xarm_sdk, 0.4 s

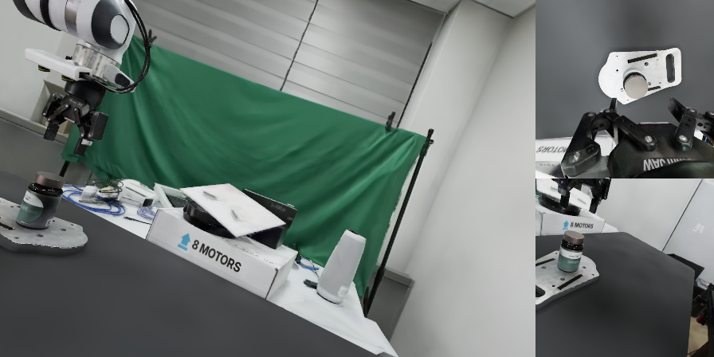R 645 207 204, 1 1 -100, 5 100 1, 88. Camera 82 -362 327, 98 21 -2, 20 -90 38
arm.set_servo_cartesian([644.8, 207.1, 204.4, 179.4, 0.3, 177.1])
arm.set_gripper_position(846)

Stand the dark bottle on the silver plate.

arm.set_servo_cartesian([644.2, 205.9, 204.4, 179.3, 0.3, 177.5])
arm.set_gripper_position(850)
